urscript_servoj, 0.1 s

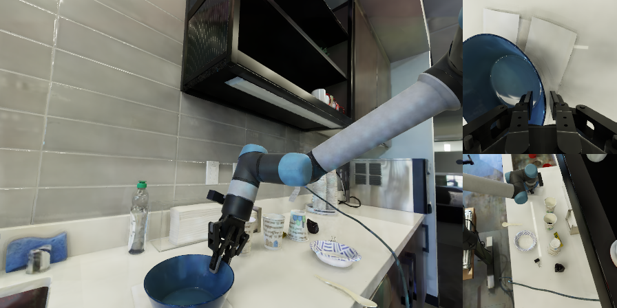R joints -167 -75 107 -123 -68 3, 483 341 65, -7 37 -92, 16 -91 -38, 24. Camera 104 584 288, 82 -56 8, -57 -82 5
servoj([-2.9227, -1.3007, 1.8747, -2.1552, -1.1806, 0.0451])
rq_move(184)

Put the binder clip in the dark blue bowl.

servoj([-2.9254, -1.3039, 1.8742, -2.1577, -1.1758, 0.0423])
rq_move(147)
